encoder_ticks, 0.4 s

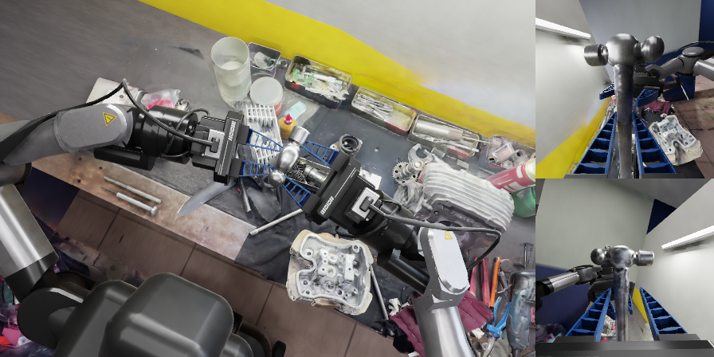R joints 72 -126 -87 -103 -46 -56 -34, 382 -77 418, 10 94 32, 95 -19 25, 51. L joints -105 79 -68 -107 0 -23 -9, 384 -66 385, 20 -98 -2, -94 -18 -29, 26. Camera 182 -132 1004, 26 11 -96, 41 -91 0
2867,619,1054,875,1526,1415,1656,51,848,2947,1269,826,2046,1788,1948,26

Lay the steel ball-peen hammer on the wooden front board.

2868,615,1056,881,1535,1407,1661,62,849,2947,1274,828,2047,1795,1951,0
